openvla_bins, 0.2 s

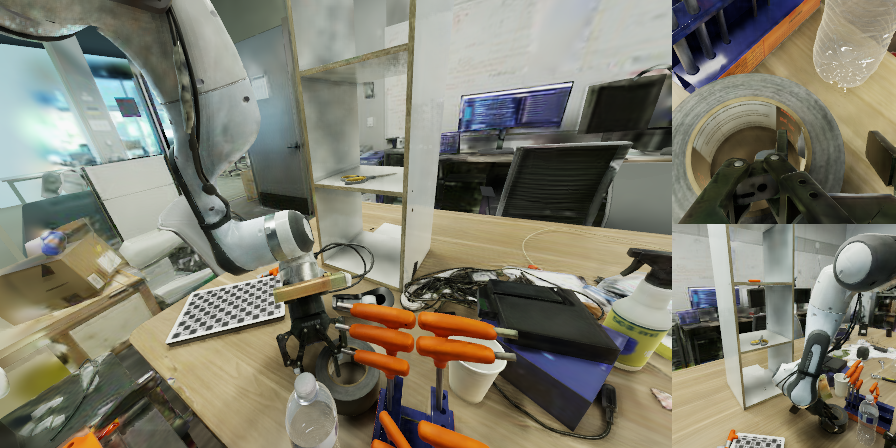R -27 296 438, 26 89 -36, -95 18 -24, 62. Camera 491, -8 -91 -41

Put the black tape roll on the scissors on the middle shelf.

128 128 128 128 128 128 152
